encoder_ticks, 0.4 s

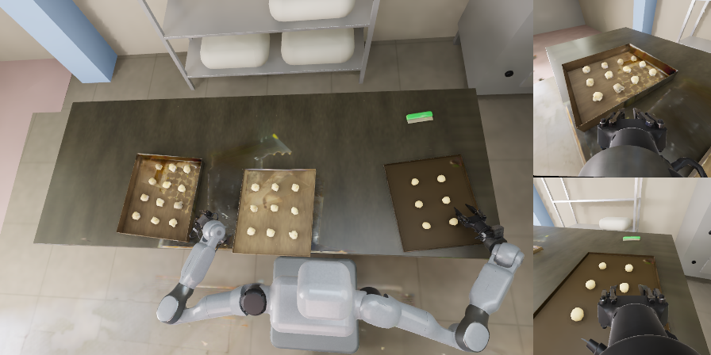R joints 56 -20 -86 72 53 -19 -56, 443 -673 98, 78 25 -57, 30 -95 -1, 55. L joints 131 -12 -96 -122 -125 12 -77, 392 578 108, 45 57 -68, 79 -62 0, 23. Camera 5 -21 1725, 33 15 -93, 5 -99 -14
2691,1824,1071,2862,2653,1837,1411,55,3540,1906,956,656,629,2179,1174,23

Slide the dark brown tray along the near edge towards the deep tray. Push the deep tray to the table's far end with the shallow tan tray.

2712,2007,868,2666,2849,1929,1485,40,3554,2021,972,601,624,2179,1220,25
